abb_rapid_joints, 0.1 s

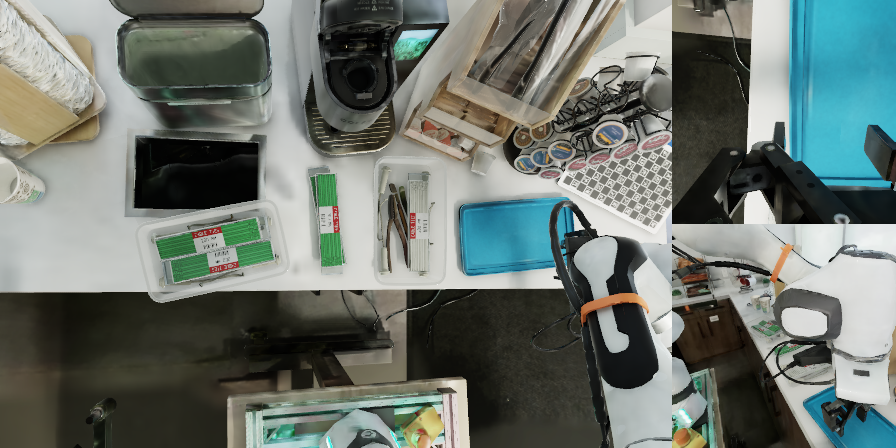R joints -27 10 -19 -120 5 132 39, 409 -409 106, 2 -2 -100, 100 3 2, 62. Camera 447 205 891, 6 -16 -98, -2 -99 16
MoveAbsJ [-26.5,10.3,-19.1,-120.2,5.5,132.4,39.0], vmax, fine, tool0;
g_MoveTo 62.1;

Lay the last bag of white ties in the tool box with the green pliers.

MoveAbsJ [-30.2,18.2,-19.5,-110.0,8.9,127.8,33.1], vmax, fine, tool0;
g_MoveTo 62.5;
